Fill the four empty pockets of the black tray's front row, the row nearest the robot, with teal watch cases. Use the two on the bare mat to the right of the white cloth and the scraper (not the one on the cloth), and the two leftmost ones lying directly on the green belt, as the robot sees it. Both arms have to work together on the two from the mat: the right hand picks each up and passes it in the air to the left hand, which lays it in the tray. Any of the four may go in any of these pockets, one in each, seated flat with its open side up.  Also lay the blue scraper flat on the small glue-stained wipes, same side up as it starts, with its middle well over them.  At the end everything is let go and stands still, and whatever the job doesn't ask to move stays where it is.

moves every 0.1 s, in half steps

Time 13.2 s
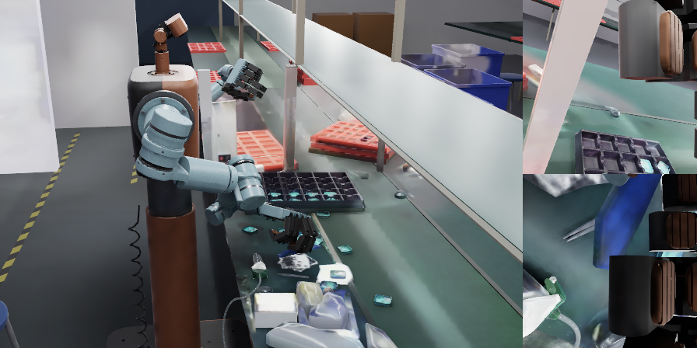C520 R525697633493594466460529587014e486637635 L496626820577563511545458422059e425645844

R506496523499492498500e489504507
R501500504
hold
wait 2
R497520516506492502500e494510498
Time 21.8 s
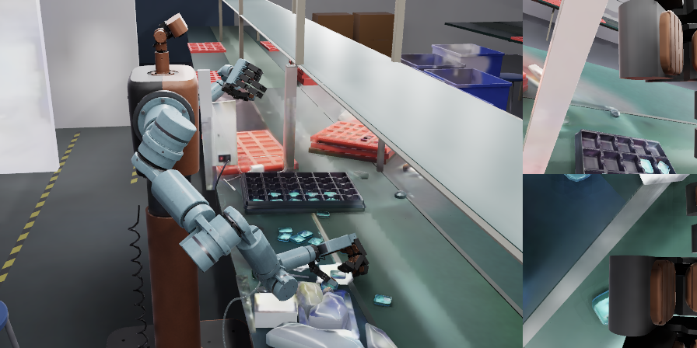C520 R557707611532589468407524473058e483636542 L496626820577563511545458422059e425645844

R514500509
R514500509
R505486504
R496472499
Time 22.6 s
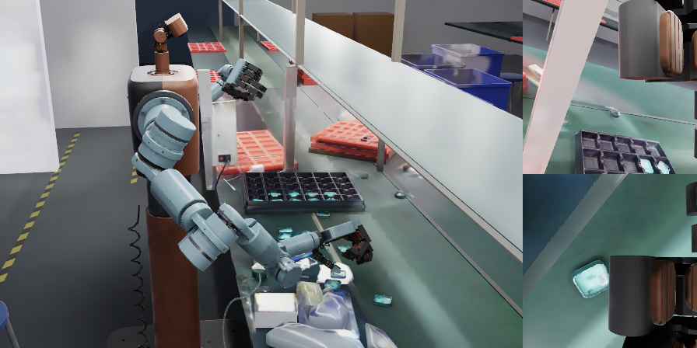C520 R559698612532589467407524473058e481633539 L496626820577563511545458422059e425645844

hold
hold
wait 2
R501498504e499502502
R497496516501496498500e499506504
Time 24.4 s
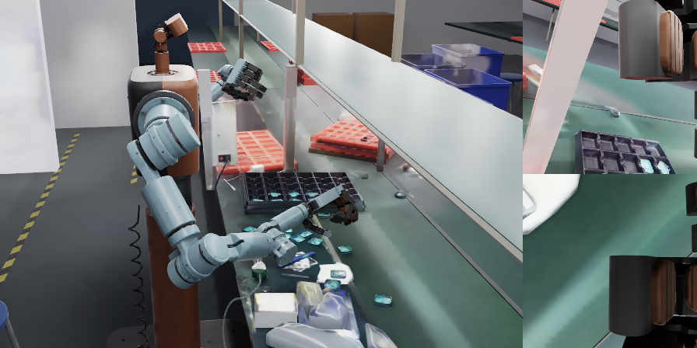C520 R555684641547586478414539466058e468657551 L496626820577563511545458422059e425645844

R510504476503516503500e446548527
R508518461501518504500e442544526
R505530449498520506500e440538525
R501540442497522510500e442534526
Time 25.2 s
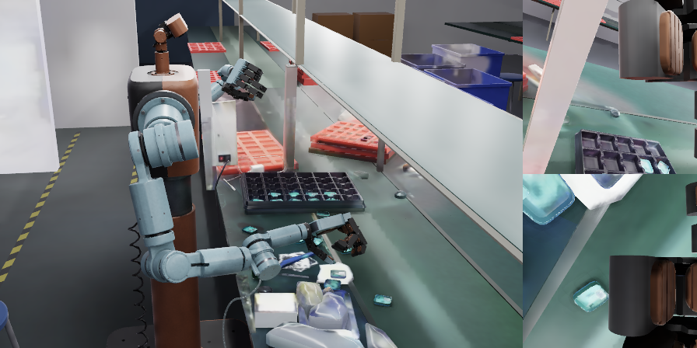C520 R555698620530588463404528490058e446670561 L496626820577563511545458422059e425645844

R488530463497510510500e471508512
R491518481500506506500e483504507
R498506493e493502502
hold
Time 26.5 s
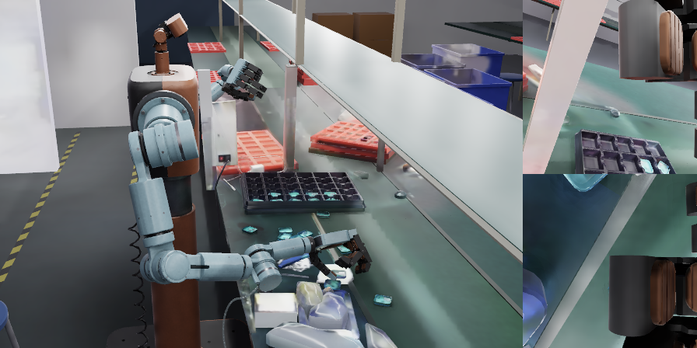C520 R557704610525589462403524494058e447668556 L496626820577563511545458422059e425645844

R505512491
R501520498
R500518500
R500510500
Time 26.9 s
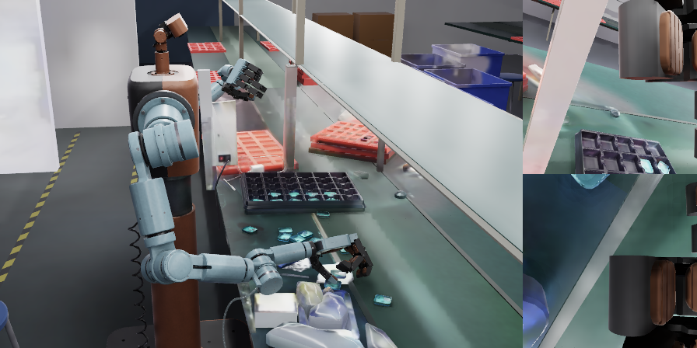C520 R557706610525589462403525494058e449667555 L496626820577563511545458422059e425645844

R506504500
R514502502
R516500503
R515498505
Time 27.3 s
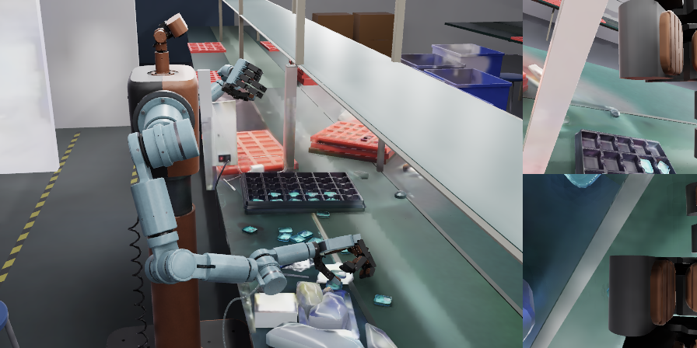C520 R560707610525589462403525494058e451667556 L496626820577563511545458422059e425645844

R515500505
R516500503
R506486500
R496472499
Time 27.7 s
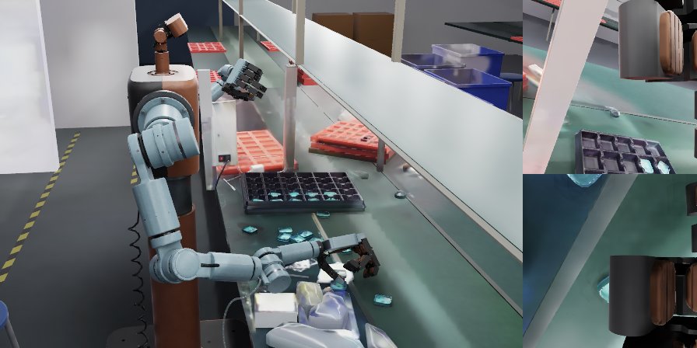C520 R562705610525588461403524494058e453667557 L496626820577563511545458422059e425645844

R496458501
R498450499
R500470500
R499492502
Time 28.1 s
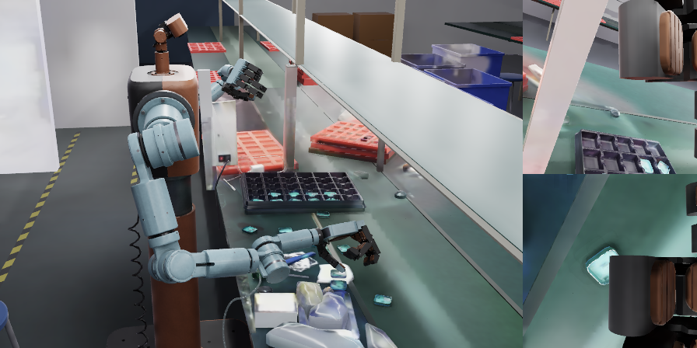C520 R562697610526589461403525494058e450668557 L496626820577563511545458422059e425645844

hold
hold
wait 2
R503498503501498498500e506496494
R508488515499494496500e518490489
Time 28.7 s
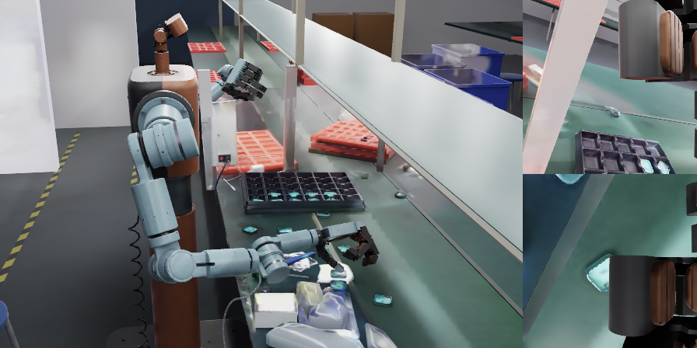C520 R562698612526589462403525492058e452667557 L496626820577563511545458422059e425645844

R512478529499488491500e530484484
R514470542502482488500e542476478
R513468546500478485500e550466474
R506474548498474485500e556458469
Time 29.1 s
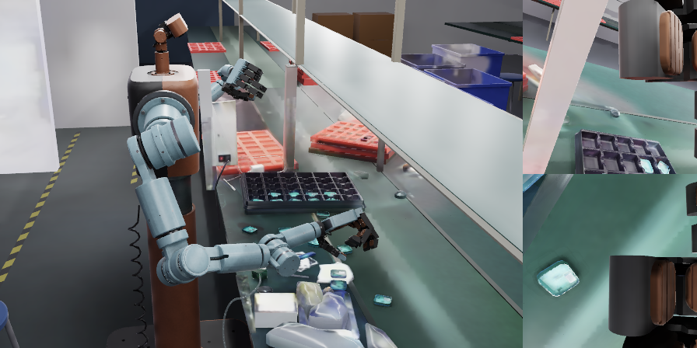C520 R564692621539587469408534479058e460662552 L496626820577563511545458422059e425645844

R500482542498470487500e556452469
R490494532497468491500e552446468
R482508517493468496500e547442469
R473522500493468502500e539442468
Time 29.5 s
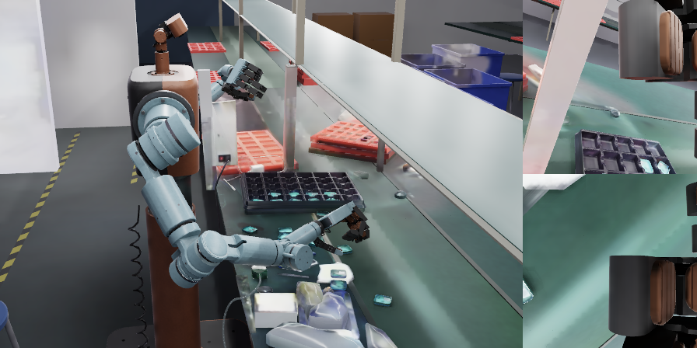C520 R560692628548585479417537458058e471651545 L496626820577563511545458422059e425645844

R470528482492470506500e530444471
R468536469491474510500e523448474
R468536461491480510500e517454478
R471532460493484510500e512462481
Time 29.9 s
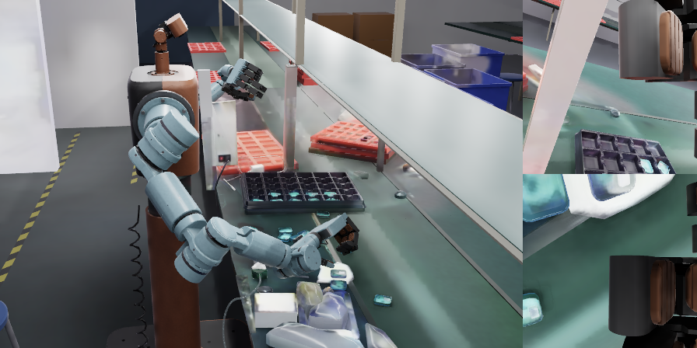C520 R553699622545588484424528442058e475641540 L496626820577563511545458422059e425645844

R477524466495488511500e507472485
R488514478496494505500e502484492
R497504491e499494496
hold
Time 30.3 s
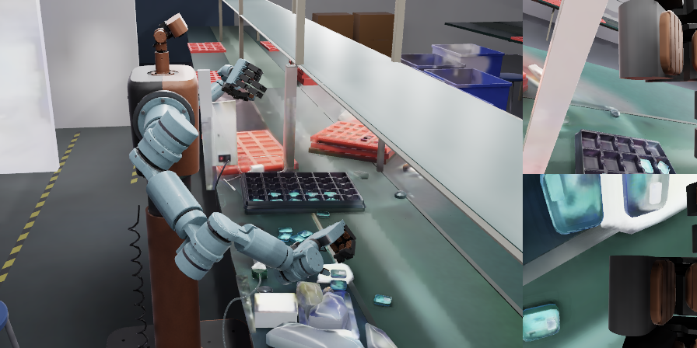C520 R550702619543589484426524438058e476638539 L496626820577563511545458422059e425645844

hold
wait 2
R510502495
R520506489
R525506487
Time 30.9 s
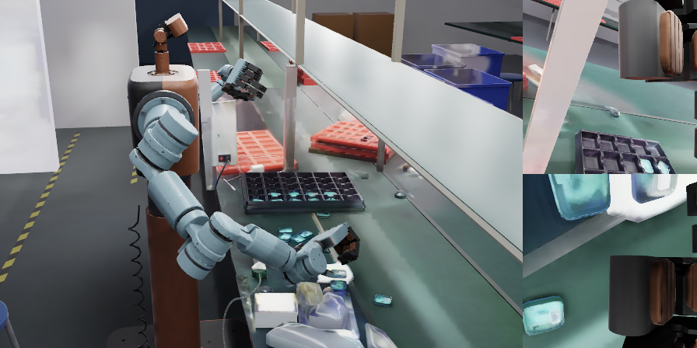C520 R553703616543589483425524438058e478637540 L496626820577563511545458422059e425645844

R524506489
R526504489e526488512
R526504489e529486515
R524504489498500501500
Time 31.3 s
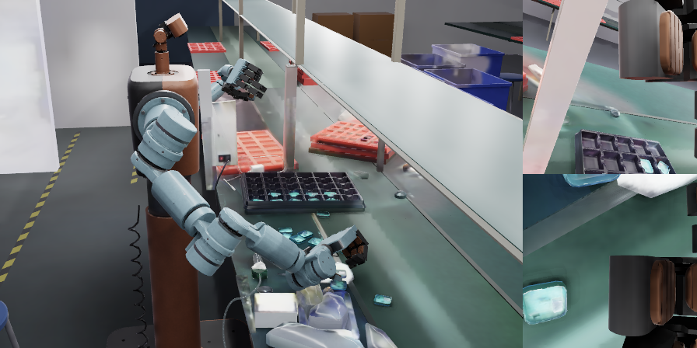C520 R558704614542589483425524438058e482636543 L496626820577563511545458422059e425645844

R512514495
R504520499
R500518500
R499510502
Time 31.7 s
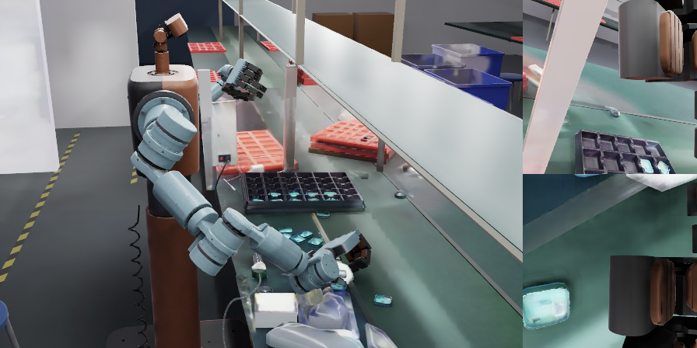C520 R559706614542589483425523438058e484637545 L496626820577563511545458422059e425645844

R502504507
R505502512
R506500514
R508500515
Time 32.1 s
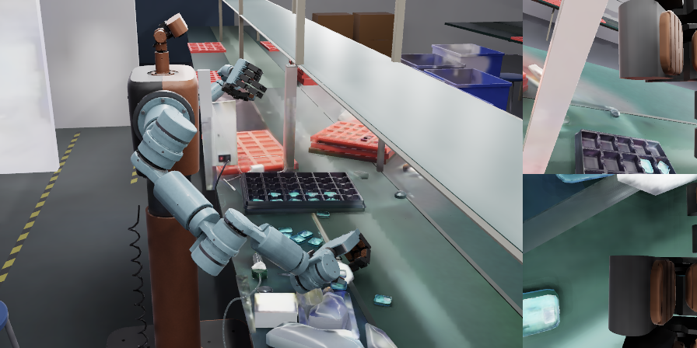C520 R560707616542589483426523437058e485638546 L496626820577563511545458422059e425645844

R508500515
R506500514
R502486507
R499472498
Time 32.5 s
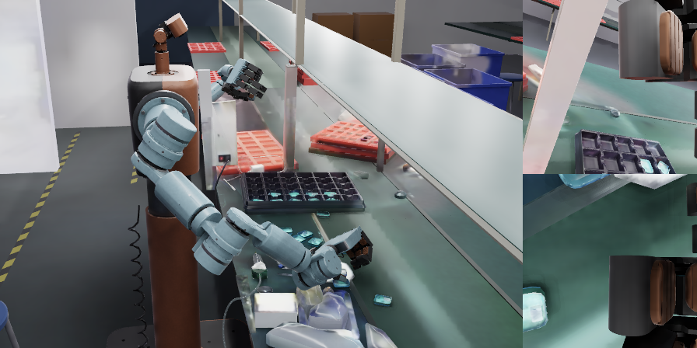C520 R561706618542589483425523438058e485638547 L496626820577563511545458422059e425645844

R499458496
R501450498
R500468500
R501490498
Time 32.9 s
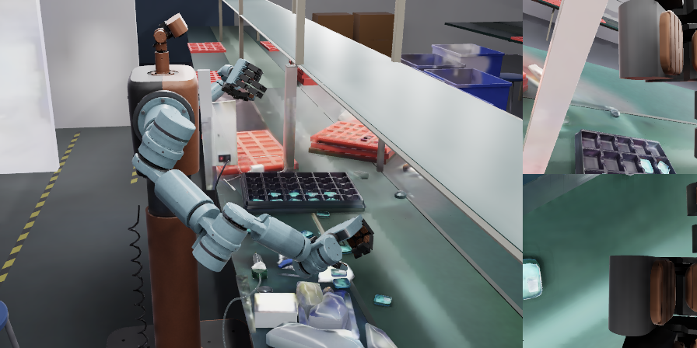C520 R562698618543589483425524438058e484633543 L496626820577563511545458422059e425645844

hold
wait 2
R500500506e499504502
R502494520501500496500e500508506
R505486539503498490500e503516511
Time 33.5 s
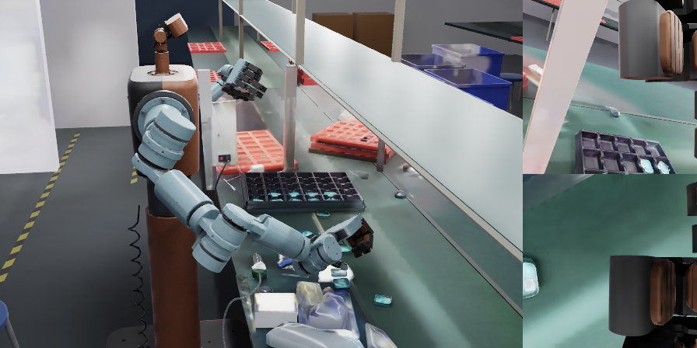C520 R562697620545588483426526438058e484635543 L496626820577563511545458422059e425645844

R505480558505498489500e502524520
R507470573507500485500e501532523
R506462583509502484500e499538529
R504456589511502485500e496546534
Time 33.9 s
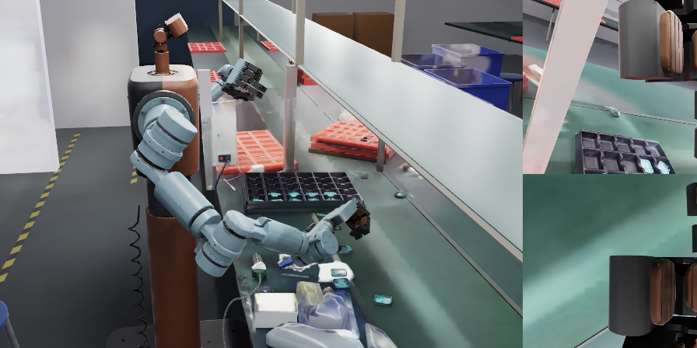C520 R564690635554583487429537440058e484642549 L496626820577563511545458422059e425645844

R505450587513506485500e490552539
R507444580515510484500e485558543
R507442567515514486500e477562547
R510444549516520490500e468564549
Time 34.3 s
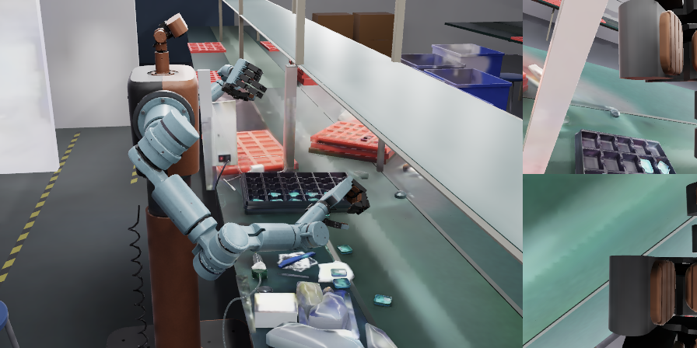C520 R566678650563577488429551451058e480654558 L496626820577563511545458422059e425645844

R512450529517526493500e461564553
R515464507513530498500e452562554
R515480486511532504500e445560556
R513496464510534507500e436556558
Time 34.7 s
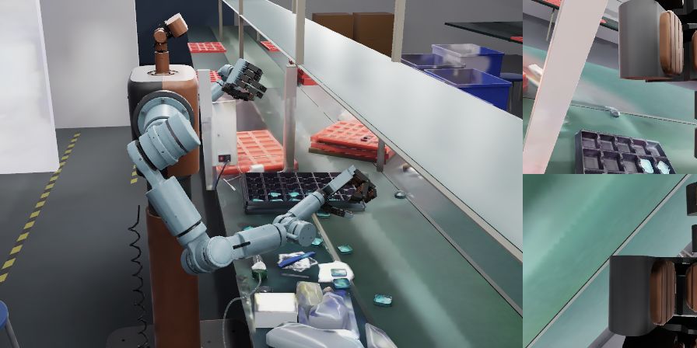C520 R570671649561577480421555472058e470666569 L496626820577563511545458422059e425645844

R510520447509534513500e432550559
R504540434505536516500e430542558
R493556427500536521500e428534557
R481572427501530525500e429526555
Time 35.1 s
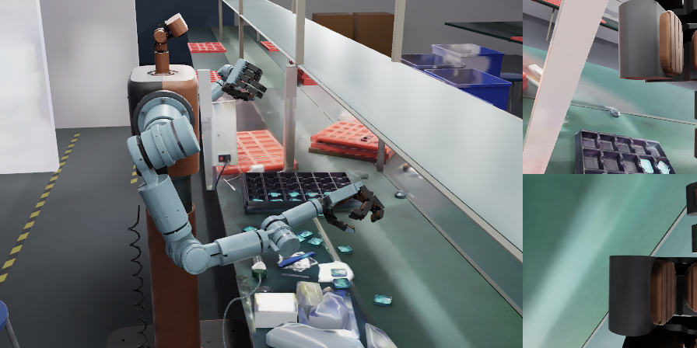C520 R571679637546582467412547492058e457674580 L496626820577563511545458422059e425645844

R474578427501528525500e432520550
R469578430497526524500e438512546
R463574445499520523500e446508538
R464564455499516518500e455504530
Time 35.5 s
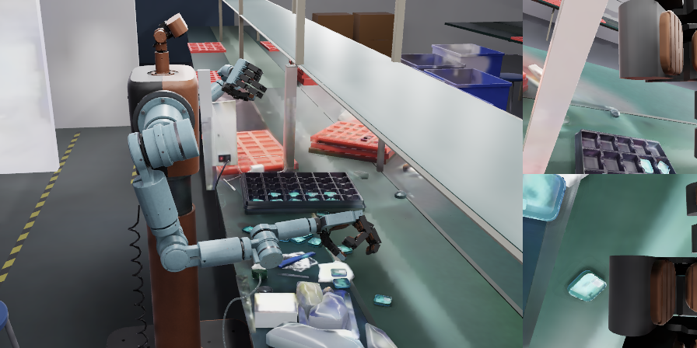C520 R564696621523588459405529510058e443678590 L496626820577563511545458422059e425645844

R470548468498512514500e468502524
R482528484500506508500e481500513
R493510496e494500505
hold
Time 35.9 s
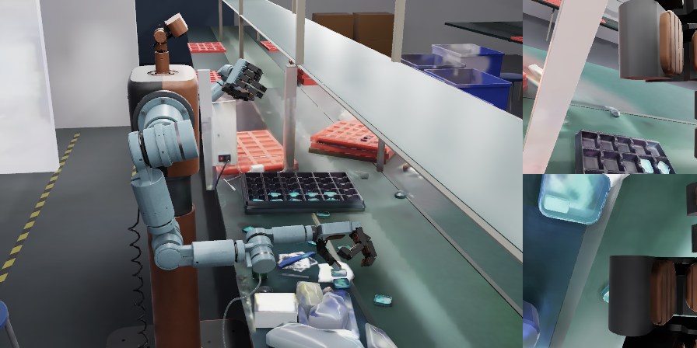C520 R561701618517589457404524514058e439678592 L496626820577563511545458422059e425645844

hold
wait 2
R504502489
R505504476
R507506471
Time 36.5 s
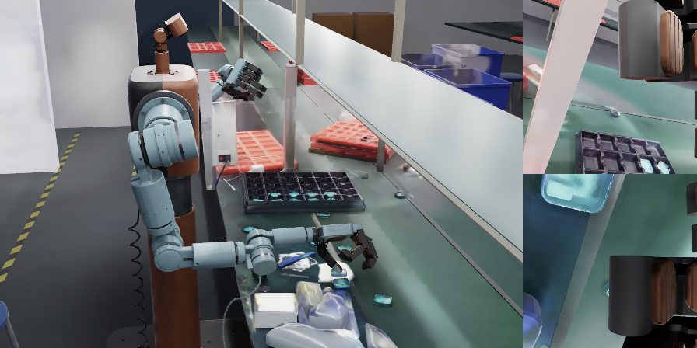C520 R561702615516589457404524514058e440678589 L496626820577563511545458422059e425645844

R506508473
R506508473
R506506473
R504504480
